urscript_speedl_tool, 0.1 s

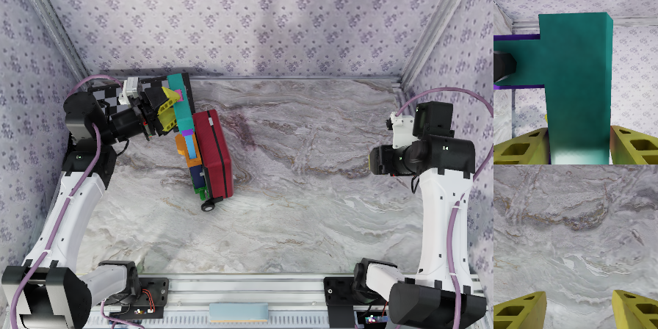R 330 697 413, -1 88 47, 100 0 2, 45. L -152 576 486, 88 1 48, 0 -100 1, 38. Camera 953, 0 86 50, 100 0 0

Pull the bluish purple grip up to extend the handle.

speedl(in_tool([-0.003, 0.000, 0.002, 0.00, 0.00, 0.00]), a=5) # right
rq_move(132) # right
speedl(in_tool([0.000, 0.000, 0.000, 0.00, 0.00, 0.00]), a=5) # left
rq_move(196) # left
